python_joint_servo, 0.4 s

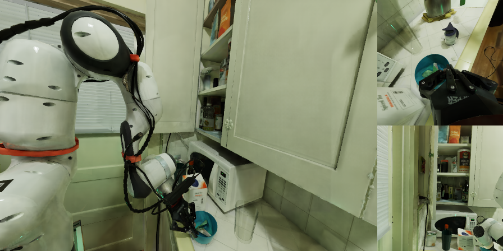R joints -16 5 7 -157 -99 137 -5, 377 -170 48, 22 -71 -67, -97 -8 -23, 6. Camera 54 -409 515, 71 69 -13, 70 -71 7
arm.servo_j([-0.271, 0.089, 0.131, -2.744, -1.726, 2.390, -0.092])
arm.gripper.move(0.006)

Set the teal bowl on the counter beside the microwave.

arm.servo_j([-0.253, 0.123, 0.130, -2.723, -1.754, 2.362, -0.049])
arm.gripper.move(0.000)
